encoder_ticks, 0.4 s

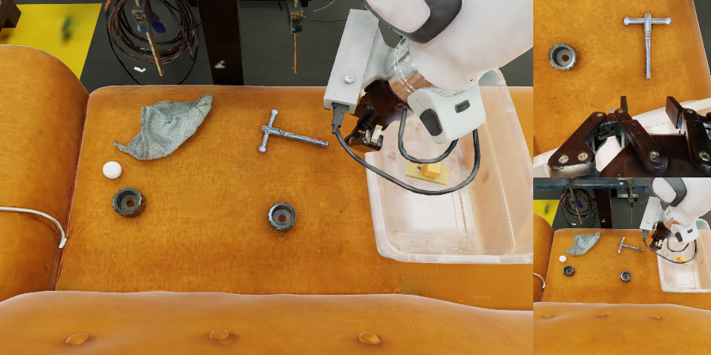R joints 21 56 9 -112 -24 149 -24, 403 245 179, -22 -20 -95, -94 32 15, 51. Camera 730 95 657, -44 0 -90, 1 100 0
2282,2682,2155,770,1775,3740,1774,51

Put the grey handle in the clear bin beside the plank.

2300,2737,2117,753,1754,3769,1789,50
